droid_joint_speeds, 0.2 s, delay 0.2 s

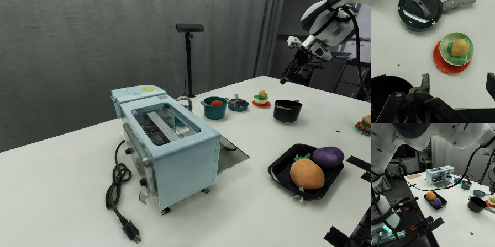R joints -17 44 -19 -79 49 129 89, 720 -347 161, 44 21 -87, 52 -85 6, 74. Camera 272 563 457, 70 -49 -52, -59 -81 -3

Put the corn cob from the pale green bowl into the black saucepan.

[-0.05, 0.10, 0.02, 0.15, 0.04, -0.02, 0.06, 0.12]
